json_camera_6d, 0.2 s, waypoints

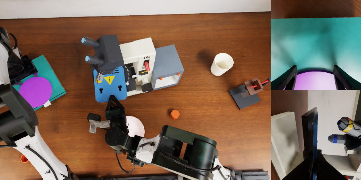R -83 31 818, -22 -86 45, 0 -46 -89, 5. L -413 -46 860, -3 35 94, 84 -50 21, 58. Camera 888, 1 -37 -93
{"right": {"position": [-0.083, 0.031, 0.818], "rotation": [-0.975, 0.199, -0.098, -0.005, -0.462, -0.887], "gripper": 0.005}, "left": {"position": [-0.413, -0.046, 0.860], "rotation": [-0.539, -0.794, 0.282, 0.842, -0.496, 0.214], "gripper": 0.058}}

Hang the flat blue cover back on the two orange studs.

{"right": {"position": [-0.078, 0.045, 0.799], "rotation": [-0.974, 0.203, -0.099, -0.007, -0.464, -0.886], "gripper": 0.000}, "left": {"position": [-0.413, -0.046, 0.860], "rotation": [-0.539, -0.794, 0.282, 0.842, -0.495, 0.214], "gripper": 0.058}}
